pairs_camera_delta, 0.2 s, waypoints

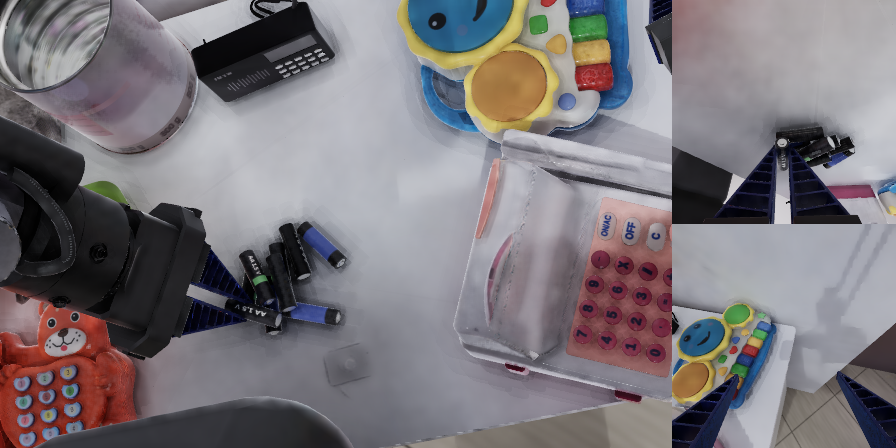R 267 -187 703, -14 -55 82, 87 -46 -16, 103. L -84 71 884, 58 30 75, 30 -94 15, 13. Camera 835, -30 -24 -92

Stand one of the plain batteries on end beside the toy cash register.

L: position x=-1 y=-1 z=-3 rotation rx=+0.2 ry=-0.2 rz=-0.2 grip=-13
